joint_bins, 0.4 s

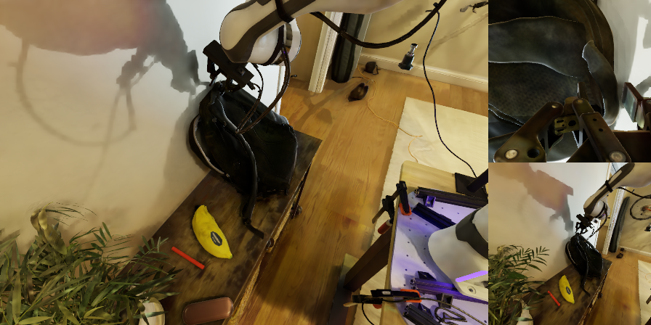R joints 2 28 -13 -103 35 160 51, 762 -131 368, 52 2 -85, 85 3 52, 40. Camera 369 430 782, 31 -58 -76, -88 -47 0

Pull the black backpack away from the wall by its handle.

128 130 129 130 128 128 128 115
